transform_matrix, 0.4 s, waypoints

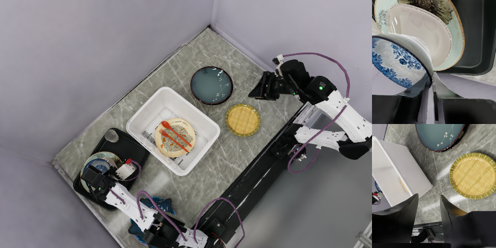R 259 -260 259, 68 14 -72, -51 -62 -60, 40. L 486 432 102, 33 -4 -94, -94 10 -33, 7. Camera 188 232 1119, 21 -22 -95, -72 -69 0
right matrix: 0.523 -0.510 0.683 0.259 -0.777 -0.615 0.135 -0.260 0.351 -0.601 -0.718 0.259; gripper: 0.040
left matrix: -0.106 -0.937 0.332 0.486 -0.994 0.099 -0.037 0.432 0.002 -0.334 -0.943 0.102; gripper: 0.007

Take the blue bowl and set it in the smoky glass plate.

right matrix: 0.525 -0.513 0.679 0.260 -0.777 -0.615 0.135 -0.260 0.348 -0.598 -0.722 0.257
left matrix: -0.096 -0.935 0.341 0.493 -0.995 0.088 -0.040 0.434 0.007 -0.343 -0.939 0.069; gripper: 0.000
